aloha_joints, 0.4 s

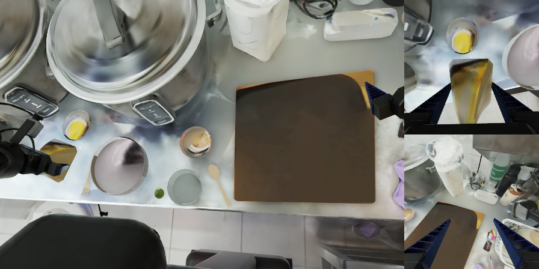R joints 4 -72 -34 -108 -93 64 -108, 441 -414 267, 75 31 -58, 39 -92 1, 103. L joints 11 72 22 -122 70 89 88, 291 439 108, 24 3 -97, -31 -95 -11, 95. Camera 158 -197 851, 26 24 -93, 6 -97 -23
[0.186, 1.259, 0.387, -2.121, 1.222, 1.554, 1.542, 0.92, 0.065, -1.251, -0.597, -1.882, -1.622, 1.110, -1.880, 1.00]

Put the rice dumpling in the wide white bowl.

[0.011, 1.259, 0.193, -2.203, 1.303, 1.530, 1.942, 0.53, 0.065, -1.251, -0.597, -1.882, -1.622, 1.110, -1.880, 1.00]
